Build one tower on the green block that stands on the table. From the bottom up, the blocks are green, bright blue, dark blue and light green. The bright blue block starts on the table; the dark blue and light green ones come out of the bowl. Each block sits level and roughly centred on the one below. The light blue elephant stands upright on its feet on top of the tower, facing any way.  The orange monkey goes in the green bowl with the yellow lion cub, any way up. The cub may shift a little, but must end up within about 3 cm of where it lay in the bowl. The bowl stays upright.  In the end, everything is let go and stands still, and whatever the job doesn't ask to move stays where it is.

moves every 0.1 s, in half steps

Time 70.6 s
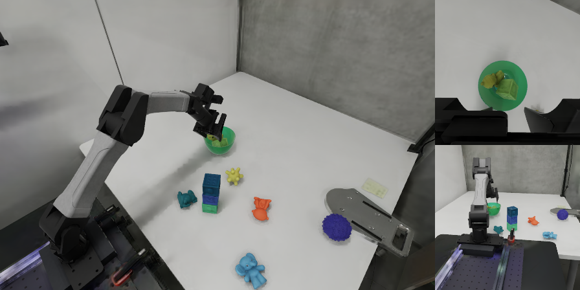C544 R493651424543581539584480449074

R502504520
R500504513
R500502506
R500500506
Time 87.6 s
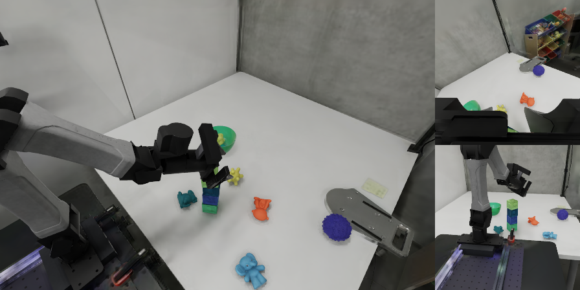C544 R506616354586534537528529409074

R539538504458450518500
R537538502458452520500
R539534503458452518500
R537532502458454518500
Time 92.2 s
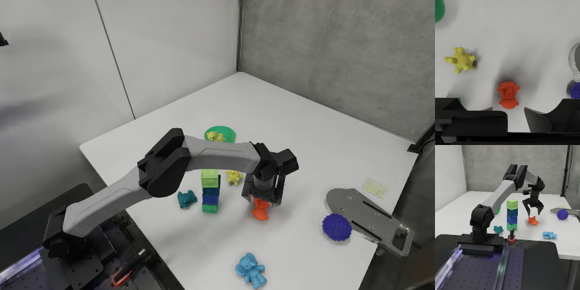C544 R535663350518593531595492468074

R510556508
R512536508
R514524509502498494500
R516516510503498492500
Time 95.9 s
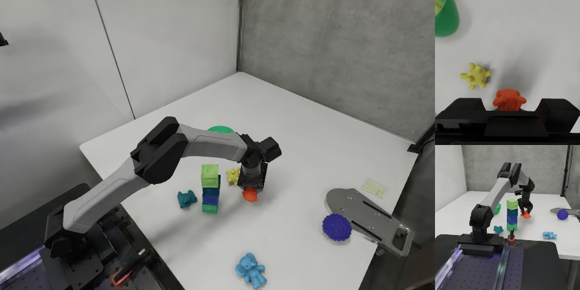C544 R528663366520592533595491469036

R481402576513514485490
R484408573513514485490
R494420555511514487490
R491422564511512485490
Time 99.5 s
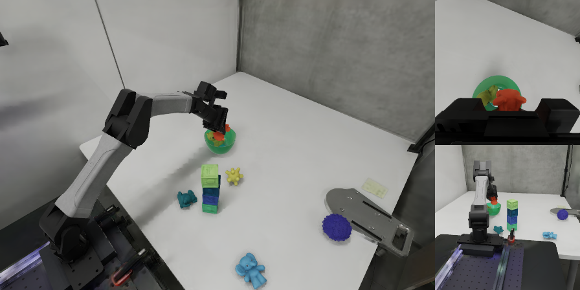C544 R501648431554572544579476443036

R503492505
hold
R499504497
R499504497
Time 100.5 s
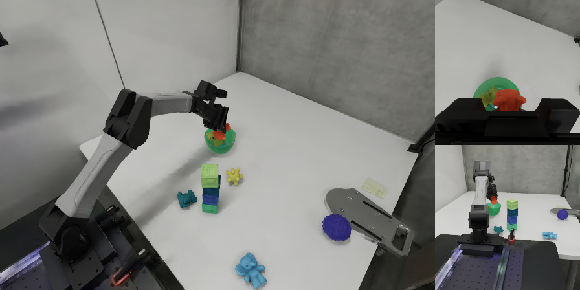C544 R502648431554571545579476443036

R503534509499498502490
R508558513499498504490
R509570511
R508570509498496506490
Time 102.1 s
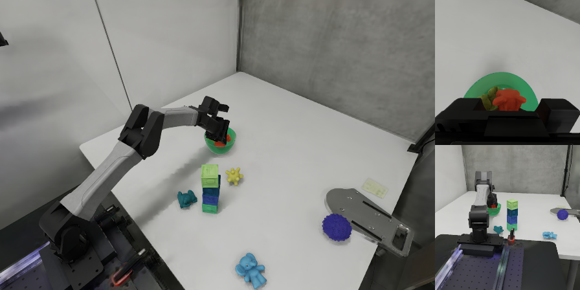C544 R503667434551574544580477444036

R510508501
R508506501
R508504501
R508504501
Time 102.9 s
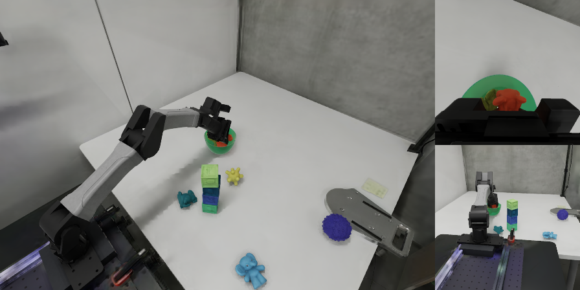C544 R505667435552572546580479444036

R495508496
R495506496
R496502499
hold
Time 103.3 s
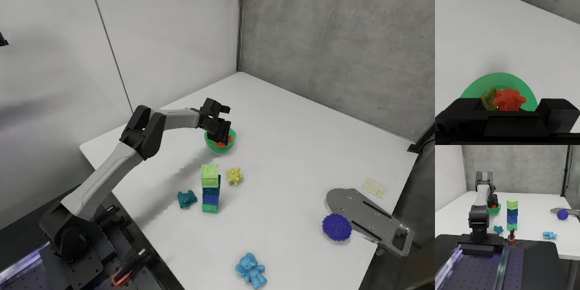C544 R504668434551573546580478444036

hold
hold
R497498501498500499520
R500498500498500499520
R500484500500500500519
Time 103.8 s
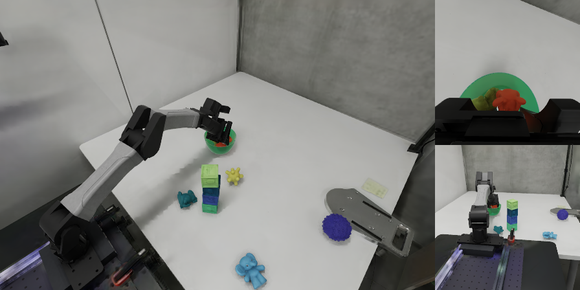C544 R504668434551573546580478445055

R501468498
R498434499
R497400501503500497500
R500352506508500494490
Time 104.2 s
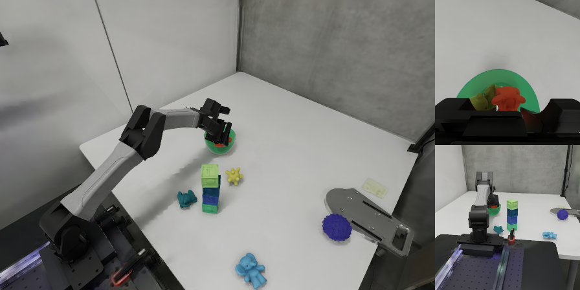C544 R503668433549575543581478445051

R507352511511500491490
R511320516516500489500
R510356514514500490500
R508356501513500487500
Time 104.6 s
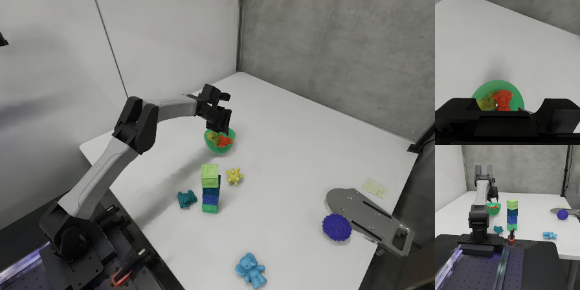C544 R504651434552571547580478444046

R513344492516500484500
R520342458511498479500
R521362469511498480500
R534366450511498474500
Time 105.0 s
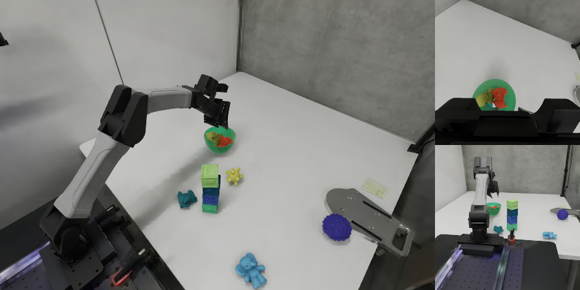C544 R504638429554569548580475446046

R543388441509498473500
R536408419500496475500
R540408418501496473500
R534412450504496474500
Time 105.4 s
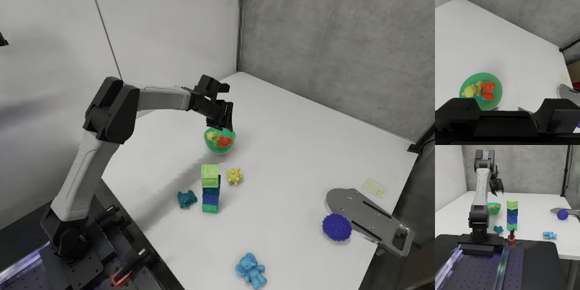C544 R507634416558567546579467448046

R532408454506496475500
R531406451505494472500
R529408432503494472500
R526414448504496476500
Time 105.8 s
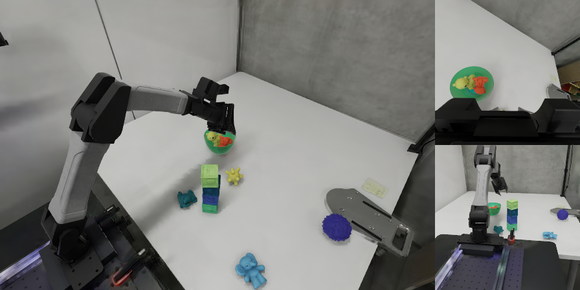C544 R510630406562564545578460452046

R533410446504496474500
R532412443504494474500
R526416429501492473500
R523422444501494477500
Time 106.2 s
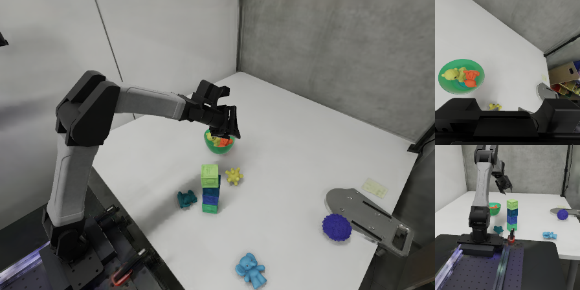C544 R513626395565561544575453455046

R527420444502494475500
R526420441502492475500
R520424427498492474500
R519428443501494477500
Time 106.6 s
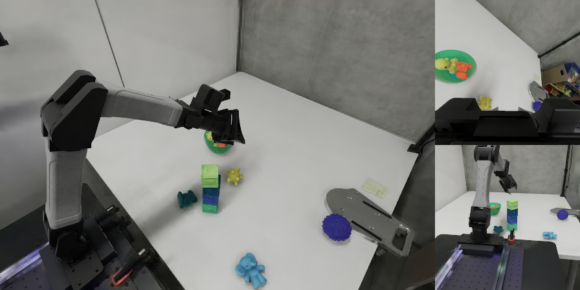C544 R516623384568559543573446458046

R522428442500494475500
R518432439498492474500
R515438425496490475500
R515440442499492478500
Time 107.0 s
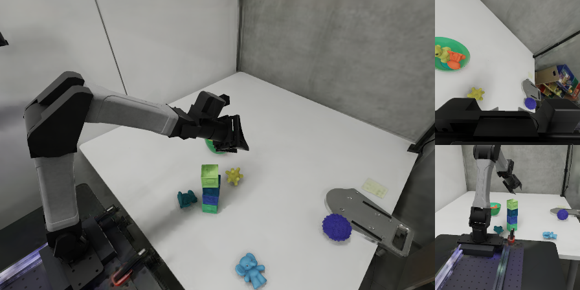C544 R518621373571557542570440463046

R517442438497492478500
R513444437496490475500
R506452424493490477500
R507452441496492480500
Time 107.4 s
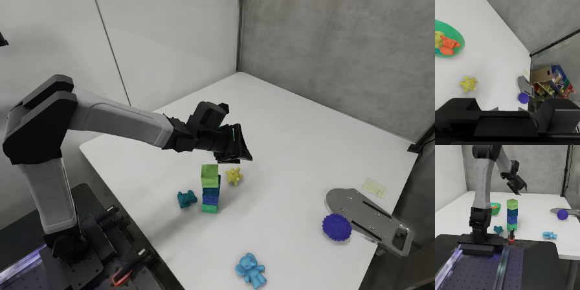C544 R519620361573555541568434468046

R509456442495492477500
R505460441493490477500
R501468427491488478500
R504464444494490481500
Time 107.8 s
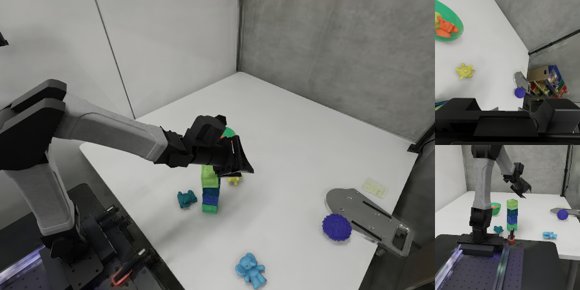C544 R519622349574555540566430474046

R505468442494492479500
R499474447492488478500
R493484434488488479500
R498478451491490482500
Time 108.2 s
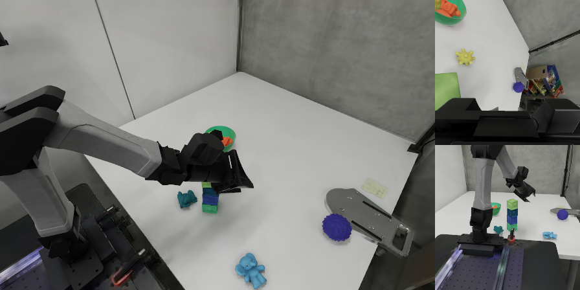C544 R517627339574555538565427481046

R500482449491492482500
R497484453490490480500
R492496442487488481500
R494490454491492484500
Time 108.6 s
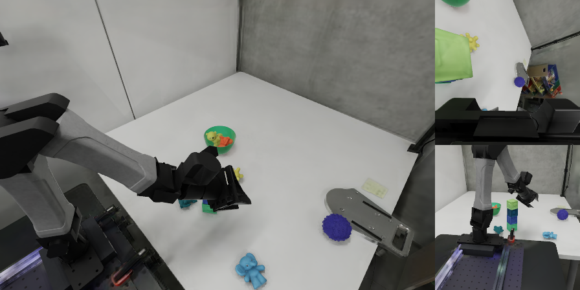C544 R515632329574557536565425488046

R496492456491492484500
R496496461489490482500
R489512450486490485500
R492508460489492488500
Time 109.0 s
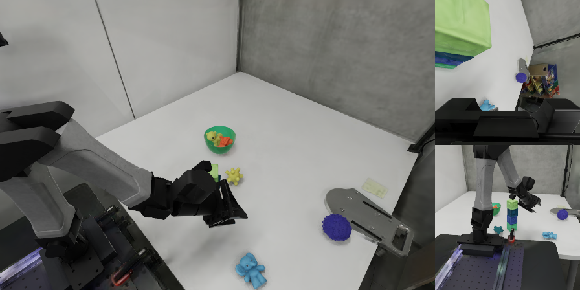C544 R512637321574558535563423494046

R493514458487492489500
R492524461487490489500
R484540453484490490500
R488532460487494494500
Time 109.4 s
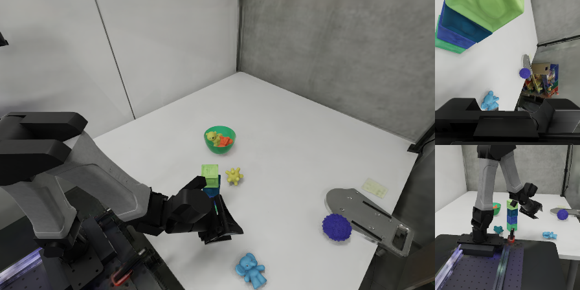C544 R507646312572561532564423502046

R490526461486492491500
R496520461487490487500
R494530449485490489500
R492524460486494491500
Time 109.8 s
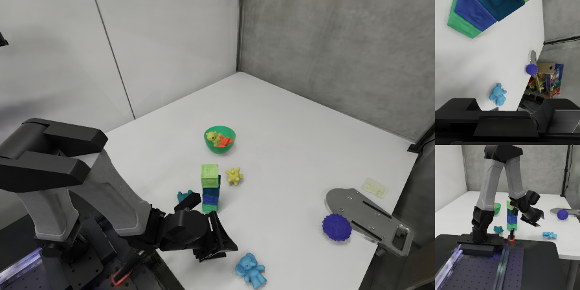C544 R505653305572563529564423508046

R496524463486492491500
R500522462485490487500
R501528458485490487500
R497526459487494489500
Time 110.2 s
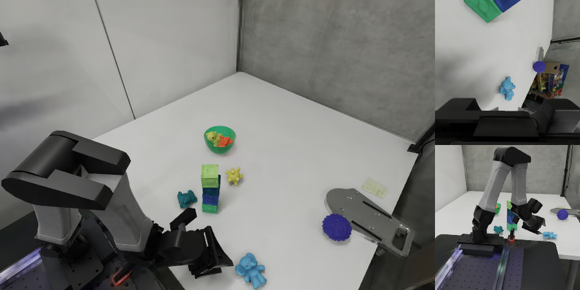C544 R502661298571566527564425514046

R513516473487492489500
R530504485490492486500
R536500487492492487500
R539496486494496487500
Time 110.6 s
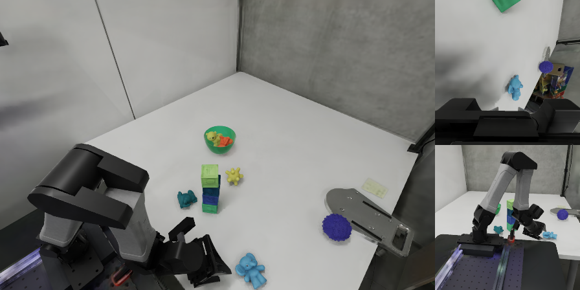C544 R502667296569567526564426520046

R536492487494496487500
R534492488496498488500
R529494489495498490500
R527494488497498491500
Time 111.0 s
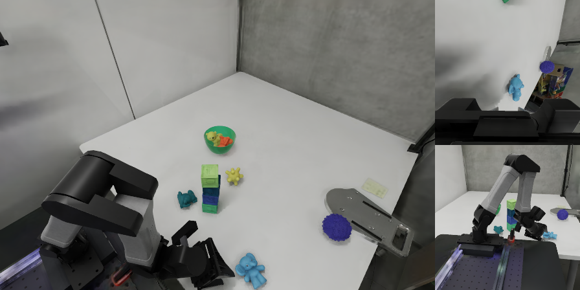C544 R504670295570567526563425522046

R527494488497498491500
R527490488497500491500
R524486491497500491500
R521482494499500491500
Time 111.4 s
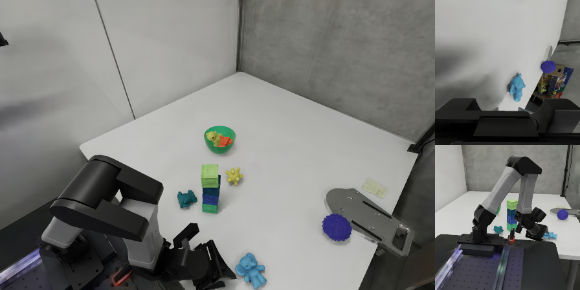C544 R505671294570567525562425523046

R519482494499500491500
R519482494499500491500
R519482494499500491500
R516484495500500494500
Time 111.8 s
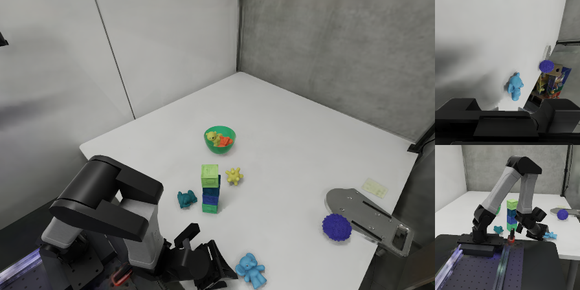C544 R506670293572565525561424523046

R511490497
R504494499
R502496501
hold
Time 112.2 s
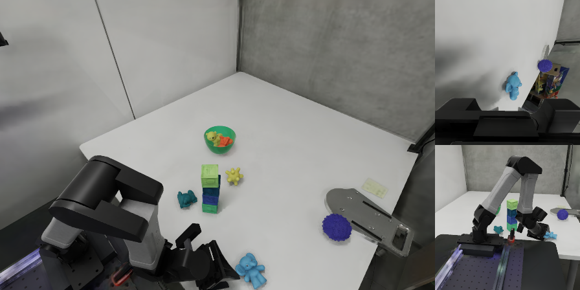C544 R507669293572564525560423523046

hold
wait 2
R520498504499500504500
R539498511497500508500
R537498510497500508500
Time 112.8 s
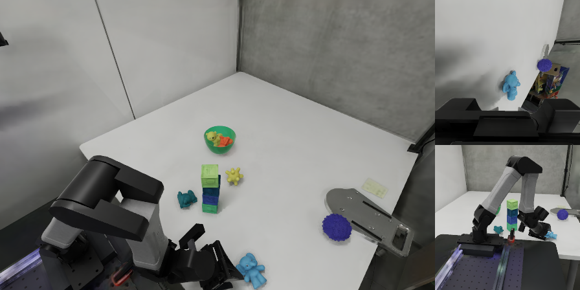C544 R512668293573564525559423524046

R530508510497502509500
R515524513498504512500
R511532510499504515500
R511536510500504513500
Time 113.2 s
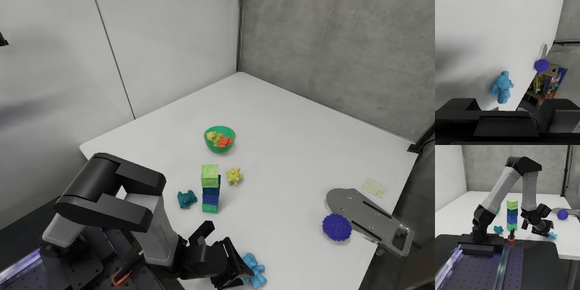C544 R518667294573564525558423526046

R502542507501504515500
R490544505501504515500
R489542507502504513500
R493542508500504513500
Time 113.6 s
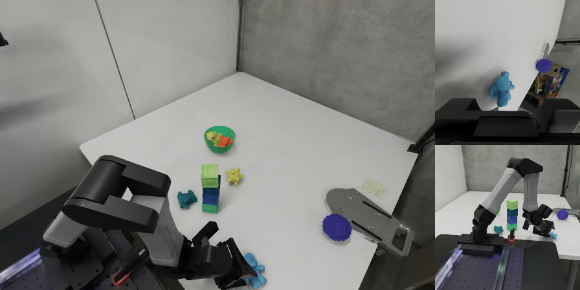C544 R520669294572565524560424525046

R497540508501504511500
R499538508501504511500
R494532506501504509500
R490530505501504509500
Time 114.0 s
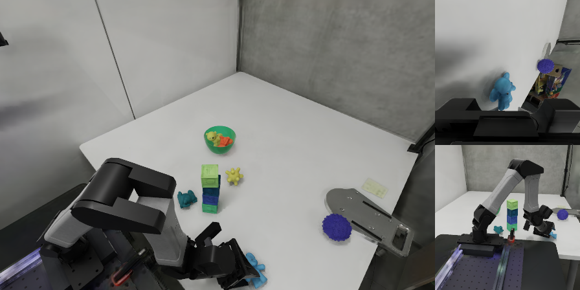C544 R522671295572565524560424525046

R487528506501504509500
R487526506501504509500
R487524506501504509500
R487524506501502509500
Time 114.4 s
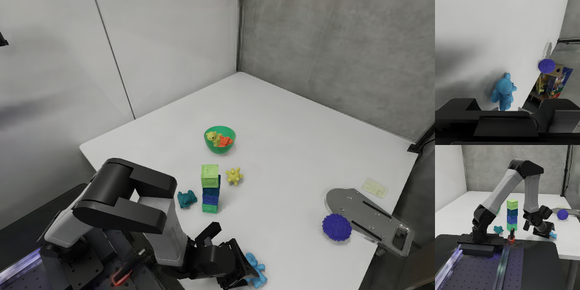C544 R521672295571566524561425525046

R490522505499502508500
R491516501500502506500
R496508499
hold
